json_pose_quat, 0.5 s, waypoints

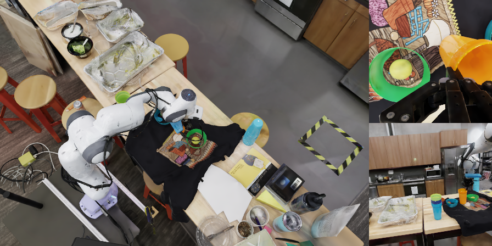R 539 -129 157, 1 10 -99, 29 95 10, 3. Camera 19 -553 1449, 36 29 -89, 64 -77 1
{"arm": {"position": [0.539, -0.129, 0.157], "rotation": [0.001, -0.144, -0.988, -0.050], "gripper": 0.003}}

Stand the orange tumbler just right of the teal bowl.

{"arm": {"position": [0.539, -0.123, 0.155], "rotation": [-0.009, -0.144, -0.988, -0.057], "gripper": 0.000}}
